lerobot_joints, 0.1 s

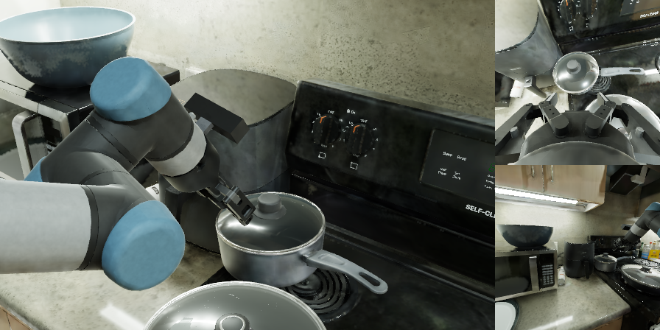R joints -204 -88 111 -146 -78 -5, 619 -74 259, 58 -4 -81, -23 -97 -12, 85. Camera 48 -459 700, 75 45 -48, 52 -86 0
{"j1.pos": -204.2, "j2.pos": -88.0, "j3.pos": 110.5, "j4.pos": -146.4, "j5.pos": -78.2, "j6.pos": -5.1, "grip.pos": 100}

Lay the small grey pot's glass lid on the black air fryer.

{"j1.pos": -203.9, "j2.pos": -82.0, "j3.pos": 110.5, "j4.pos": -158.8, "j5.pos": -75.9, "j6.pos": -9.9, "grip.pos": 100}
